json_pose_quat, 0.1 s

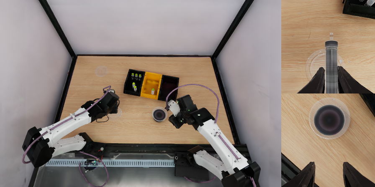R 187 -167 158, 27 31 -91, 76 -65 1, 36. L 240 188 129, 57 -3 -82, 5 -100 7, 15. Camera -133 -22 968, 49 5 -87, 11 -99 0
{"right": {"position": [0.187, -0.167, 0.158], "rotation": [0.084, -0.887, -0.412, -0.190], "gripper": 0.036}, "left": {"position": [0.240, 0.188, 0.129], "rotation": [0.026, 0.954, 0.032, 0.298], "gripper": 0.015}}

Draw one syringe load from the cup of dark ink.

{"left": {"position": [0.228, 0.178, 0.146], "rotation": [0.032, 0.974, 0.077, 0.209], "gripper": 0.000}}
